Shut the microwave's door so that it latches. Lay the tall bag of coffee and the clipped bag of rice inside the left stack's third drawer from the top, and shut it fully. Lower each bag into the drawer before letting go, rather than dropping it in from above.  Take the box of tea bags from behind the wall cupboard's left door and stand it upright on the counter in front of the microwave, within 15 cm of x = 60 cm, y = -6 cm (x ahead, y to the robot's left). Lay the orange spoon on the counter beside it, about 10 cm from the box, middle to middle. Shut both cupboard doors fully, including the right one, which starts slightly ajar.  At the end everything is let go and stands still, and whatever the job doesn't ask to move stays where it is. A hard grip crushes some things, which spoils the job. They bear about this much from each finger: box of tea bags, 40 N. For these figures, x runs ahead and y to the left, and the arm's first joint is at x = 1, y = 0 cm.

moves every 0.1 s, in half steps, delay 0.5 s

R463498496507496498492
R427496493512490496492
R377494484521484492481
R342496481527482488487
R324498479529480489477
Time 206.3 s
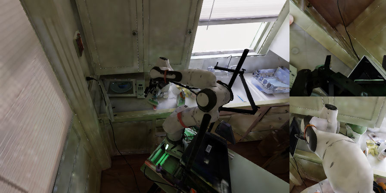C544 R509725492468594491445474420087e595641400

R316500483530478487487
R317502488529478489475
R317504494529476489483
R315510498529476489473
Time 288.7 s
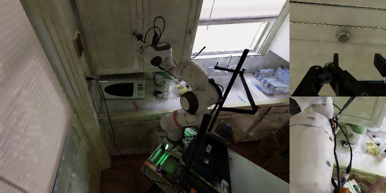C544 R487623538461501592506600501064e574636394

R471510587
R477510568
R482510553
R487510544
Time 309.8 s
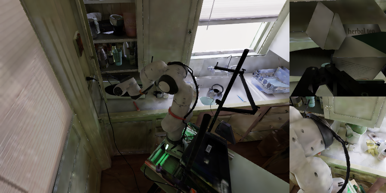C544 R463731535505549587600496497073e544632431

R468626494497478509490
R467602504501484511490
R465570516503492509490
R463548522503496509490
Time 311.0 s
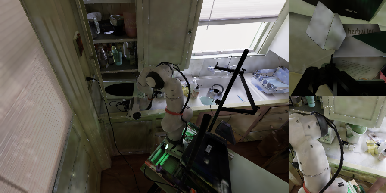C544 R466785520473552581594497533072e528644452

R463504523502500507490
R463504523502500507490
R465504522502500507490
R473502516
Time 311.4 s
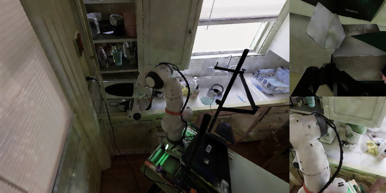C544 R465785521473551581594498533072e527645453

R479502512
R482500509
R485500508
R490498505
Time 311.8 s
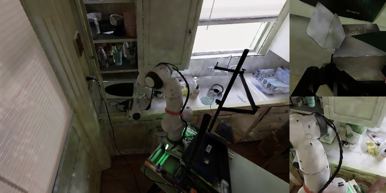C544 R464786522472550582594499533072e526645454

R495498503
hold
hold
hold
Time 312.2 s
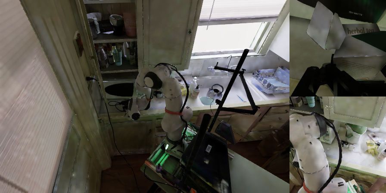C544 R461786523471549582594500533071e525647455

hold
R503500499500500500516
R503500499500500500516
R503500499500500500516
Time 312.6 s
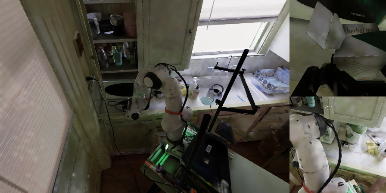C544 R460786524471549582594501533071e524647455

R503498499500500500511
R502494501
R500494500
R500494500
R500494500
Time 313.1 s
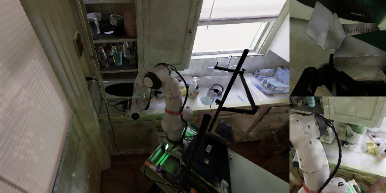C544 R460786524471549582594501533080e524647455

R500494500
R500494500
R500494500
R501494498
R501494498
R501494498
R503494499
R503496499
R503498497
R503500497
R503502497
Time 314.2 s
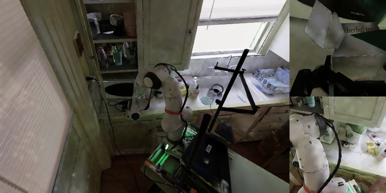C544 R460786524471549582594501533087e524647456

R503502497
R503500497
hold
hold
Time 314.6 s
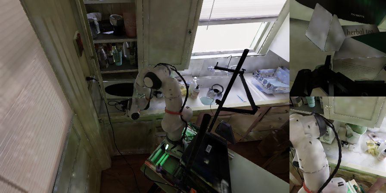C544 R460786524471549582594501533087e524647455

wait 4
R505498478
R509494454
R513490435
R514484425
R512474420503506505500
R508464418504506508500
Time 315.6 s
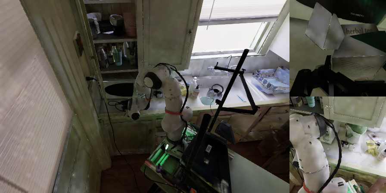C544 R461786524471549582594501533087e524647455

R496450410504508514500
R484438402502510520500
R464420398501514530492
R448406396500516538492
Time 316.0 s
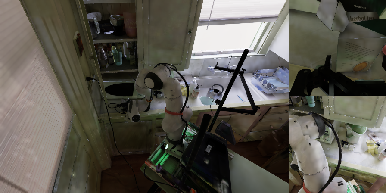C544 R461786514470551580594501535087e525645451

R428390400497518547479
R416382405495520553484
R408374415493524559472
R399372422491524560481
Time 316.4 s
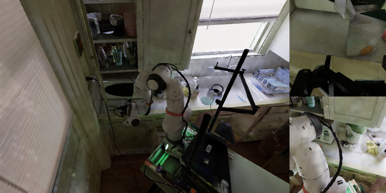C544 R460783502469551580594506533087e526641444

R392370431488526561472
R389370436486526563482
R390368443485528565468
R392366445483530564474
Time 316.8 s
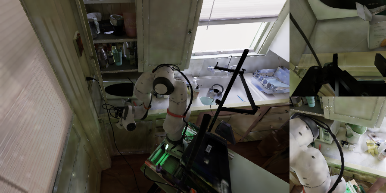C544 R448768483463547580592530525063e532636431

R399364454481532563467
R404362460481534565476
R423370477481534559485
R441382489480536553494
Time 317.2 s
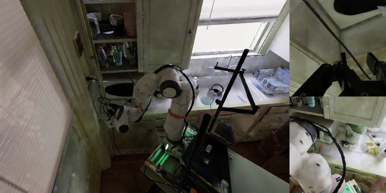C544 R432748471457540581580559513037e538633423

R466408506484536541500
R487426515487534534500
R509450524488532523500
R524466529490530518500
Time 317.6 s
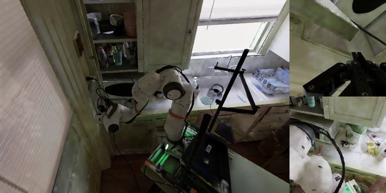C544 R417726463455533583556583497003e540633420

R553478538492530512500
R576486550492530510500
R600494561494530506500
R618500564497528503500
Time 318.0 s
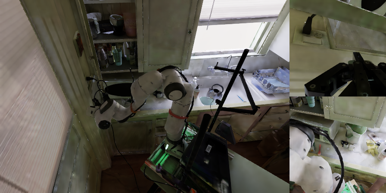C544 R411710463460530587535592484000e541632419

R628504566497526501500
R632506567498526499500
R629506574496524499500
R624506577496522499500
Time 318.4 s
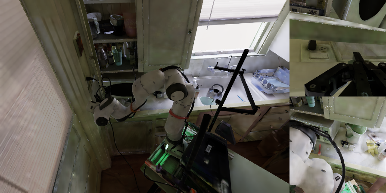C544 R416706467468530590525594477000e544632417

R617506581494518498500
R611508583494518498500
R605508585493516496500e554504484
R599508588494514494500e546504490
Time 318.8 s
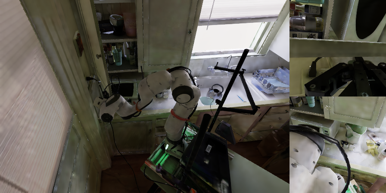C544 R430705475477530593521594474000e551631414

R591506593492512491500
R582504597494510492500
R575502603495508490500
R570502607497508491500
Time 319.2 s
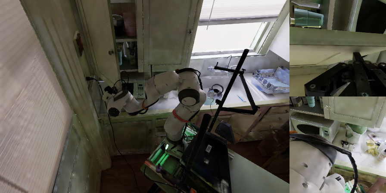C544 R448705489487531594517594472000e561631409

R564504612497508489500
R559504614496508488500
R551504618496506488500
R541504623496506488500
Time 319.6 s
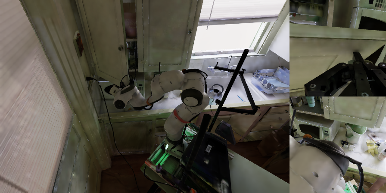C544 R461706502494534594515593467000e567631408

R531504630495506490500
R520506637495504490500
R509510644496504488500
R503512649496504488500
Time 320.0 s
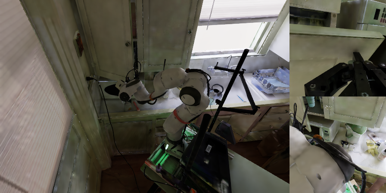C544 R470705515499535594515593465000e568631409

R496512644496502488500
R491514640496502488500
R488514620497500491500
R485514602497500491500
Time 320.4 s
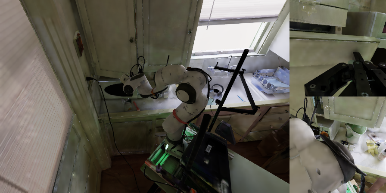C544 R479705533502537593515592463000e566631413

R484514579497500491500
R486514563499500491500
R486512554499500491500
R488512549499498491500
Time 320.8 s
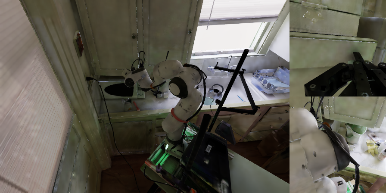C544 R481704547504538592516591462000e560630420

R490512549499498491500
R492514550499498491500
R494514544498500493500
R494514538498500493500
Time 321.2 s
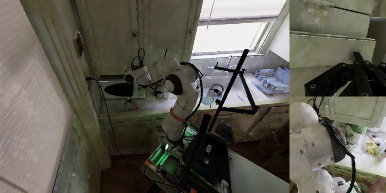C544 R480705557505539592517590461000e555630426

R493514534498500493500
R494514530499500491500
R494514530499500491500
R495514528498500493500
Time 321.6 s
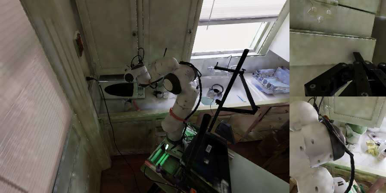C544 R479704560505539592517590461000e554631428

R496514526498500493500
R496512520
R497506514
R497506514
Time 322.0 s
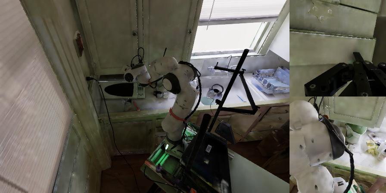C544 R479704561505539592518590461000e553631429

R497506514
R513504487
R528504461
R550506445
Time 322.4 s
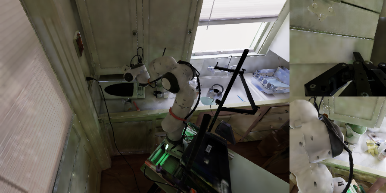C544 R479706563505539592520590460000e552631431

R570502428498504499500
R607496426
R635490429501506498500
R671490441501508498500
R691492452501508498500
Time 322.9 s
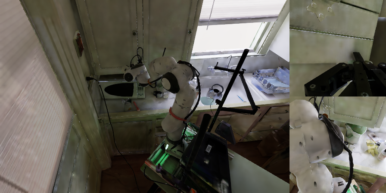C544 R479706563505540592521589460000e552631431

R702494464501510498500
R702496474501510498500
R694496486499510497500
R684496498499508497500
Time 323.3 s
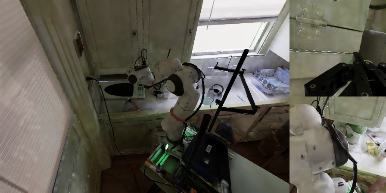C544 R491707557508541591521589459000e559630423

R658496514499508497500
R633496525499508496500
R592498533499506497500
R560496543
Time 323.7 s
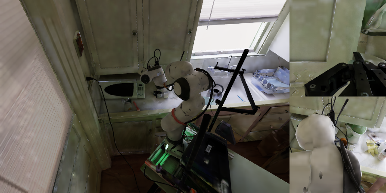C544 R517707556514540590520588458000e568631413

R534498551501502498500
R517502556
R507504549
R499506542
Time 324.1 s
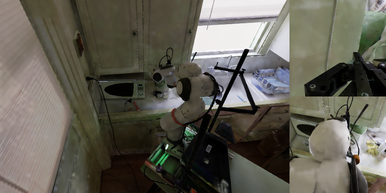C544 R544706560520541589519587455000e572632409

R498504533
R497502528
R498502527501502503500
R496502524
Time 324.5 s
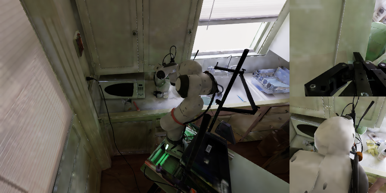C544 R553705567522541589520587455000e571631413

R500500500500500500500
hold
hold
hold
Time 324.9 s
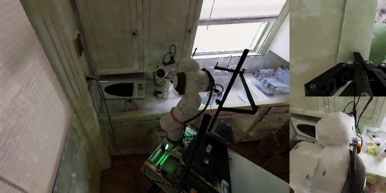C544 R554706571523541588521587455000e569631418

R482504471500498500540
R467508441499498502540
R445512406501496503540
R435512377503496503540
R447508375503498503540
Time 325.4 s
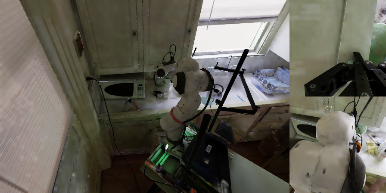C544 R554706572523541588521586455000e569631419

R462504380505502504540
R485498411505504504540
R499496439504506501540
R509496461504506501534
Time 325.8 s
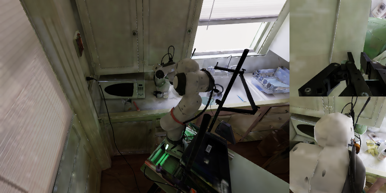C544 R548708567520542589523586454024e570631416

R509496472503506499525
R508498477503506499517
R507498479503506499508
R504498480
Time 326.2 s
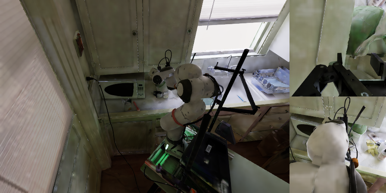C544 R541709555516542589522587455058e573632406

R501496484
R501496490
R501496496
hold
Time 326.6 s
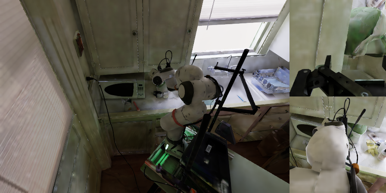C544 R541709553517542589522587455087e574633403

hold
R499502504
R499502504
R499504504
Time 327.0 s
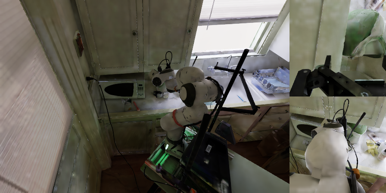C544 R542709550519541589521587456087e576634401

R499502504
R499502504
R499502504
R499502504
R499502504
R499502504
R499502504
R499500504
R499500504
R499498504
R499498504
R499498504
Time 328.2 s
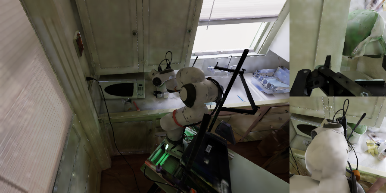C544 R542709550519541589521587456087e576634400

hold
hold
hold
hold
hold
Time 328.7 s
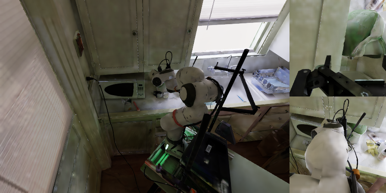C544 R542709550519541589522587456087e576634401

hold
hold
hold
hold
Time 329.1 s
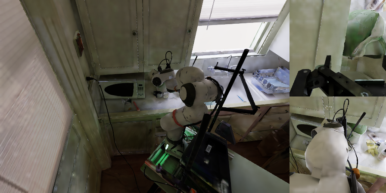C544 R542709551519541589522587456087e576634401

hold
hold
hold
hold
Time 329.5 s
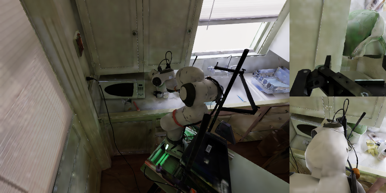C544 R542709551519541589522587456087e576634401

hold
hold
hold
hold
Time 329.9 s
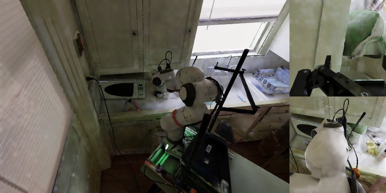C544 R542709551519541589522587456087e576634401

done
